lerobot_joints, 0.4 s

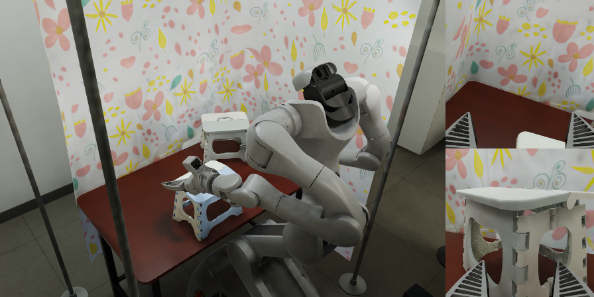R joints -93 -25 2 -87 22 13 21, 551 -271 105, 92 32 -20, 33 -94 0, 85. L joints 141 -17 -10 -167 -17 31 -11, 355 263 297, 93 1 -37, 13 -95 30, 119. Camera -616 855 1175, 63 -53 -56, -64 -77 0
{"right_j1.pos": -92.6, "right_j2.pos": -24.7, "right_j3.pos": 2.2, "right_j4.pos": -87.4, "right_j5.pos": 21.6, "right_j6.pos": 12.9, "right_j7.pos": 21.0, "right_grip.pos": 71, "left_j1.pos": 140.8, "left_j2.pos": -17.1, "left_j3.pos": -9.6, "left_j4.pos": -167.1, "left_j5.pos": -16.6, "left_j6.pos": 31.0, "left_j7.pos": -10.8, "left_grip.pos": 99}

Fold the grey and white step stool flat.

{"right_j1.pos": -87.8, "right_j2.pos": -24.1, "right_j3.pos": 0.5, "right_j4.pos": -83.2, "right_j5.pos": 20.7, "right_j6.pos": 12.8, "right_j7.pos": 21.5, "right_grip.pos": 72, "left_j1.pos": 140.8, "left_j2.pos": -17.1, "left_j3.pos": -9.6, "left_j4.pos": -167.1, "left_j5.pos": -16.6, "left_j6.pos": 31.0, "left_j7.pos": -10.8, "left_grip.pos": 99}
